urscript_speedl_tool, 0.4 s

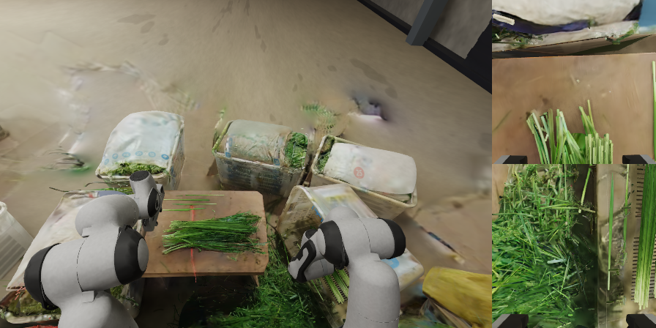R 327 1178 443, 8 99 -12, 93 -3 37, 60. L -384 951 587, 0 100 -1, 1 1 100, 60. Camera 1495, 2 71 70, 100 -2 0

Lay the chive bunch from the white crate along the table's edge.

speedl(in_tool([0.051, 0.022, 0.245, -0.15, -0.11, 0.03]), a=5) # right
rq_move(56) # right
speedl(in_tool([0.094, -0.014, -0.023, 0.00, 0.00, 0.00]), a=5) # left
rq_move(58) # left
